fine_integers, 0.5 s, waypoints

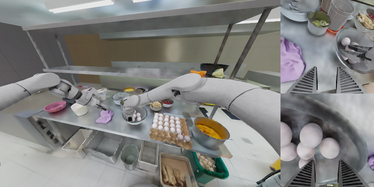R 664 140 86, 63 13 -76, -20 98 0, 54. L 589 313 199, 42 -44 -79, -33 -89 31, 45. Base. Camera 45 25 631, 89 0 -46, 0 -100 0
66446,14016,8647,-2491,24304,955,5436,58921,31281,19907,26229,-3480,7035,4467,0,0,0

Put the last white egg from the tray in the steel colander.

65893,13812,11398,-2601,24379,921,5566,58923,31281,19899,26230,-3475,7035,4502,-3,-6,4
